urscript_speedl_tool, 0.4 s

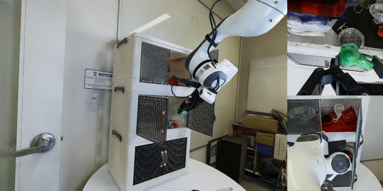R 228 107 782, -43 73 54, 78 -1 63, 59. Camera 536, 0 3 100, 100 -6 0

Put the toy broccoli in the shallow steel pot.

speedl(in_tool([-0.023, 0.000, 0.019, -0.01, -0.04, -0.02]), a=5)
rq_move(198)
